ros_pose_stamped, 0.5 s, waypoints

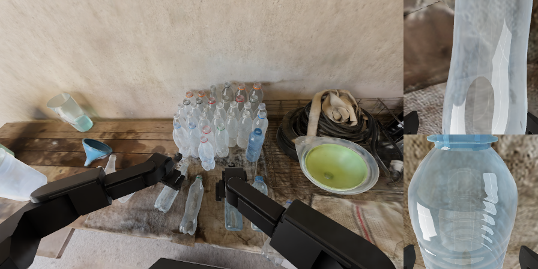R 419 -200 41, -11 -1 -99, 7 -100 0, 82. L 462 66 37, -10 3 -99, -32 -95 0, 83. Camera 220 -184 704, 61 17 -78, 12 -99 -13
right_pose: {position: {x: 0.4189, y: -0.1998, z: 0.0411}, orientation: {x: 0.998, y: 0.034, z: -0.057, w: 0.001}}
right_gripper: {position: 0.0823}
left_pose: {position: {x: 0.4617, y: 0.0663, z: 0.0373}, orientation: {x: -0.985, y: 0.165, z: 0.053, w: 0.008}}
left_gripper: {position: 0.0826}

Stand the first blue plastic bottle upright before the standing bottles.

right_pose: {position: {x: 0.4204, y: -0.1989, z: 0.0234}, orientation: {x: 0.995, y: 0.030, z: -0.091, w: 0.003}}
right_gripper: {position: 0.0759}
left_pose: {position: {x: 0.4577, y: 0.0615, z: 0.0209}, orientation: {x: -0.983, y: 0.164, z: 0.084, w: 0.011}}
left_gripper: {position: 0.0772}
